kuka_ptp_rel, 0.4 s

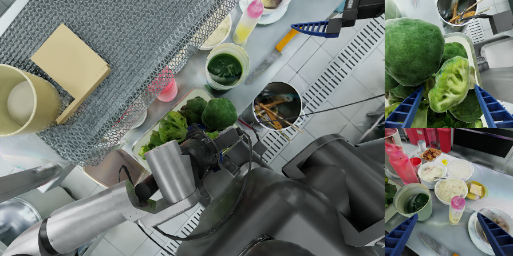R joints 44 -58 -68 -96 55 -81 27, 240 -511 297, 72 40 -57, 49 -87 1, 102. L joints -98 31 -80 -121 -93 -59 -97, 160 -118 155, -17 -36 -92, -96 27 7, 84. Camera 247 -113 760, -2 1 -100, -74 -67 1

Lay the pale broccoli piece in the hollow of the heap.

L: PTP_REL {A1 1.87, A2 -1.08, A3 0.24, A4 0.73, A5 -1.83, A6 -1.03, A7 0.02}
L: GRIP(52.6)
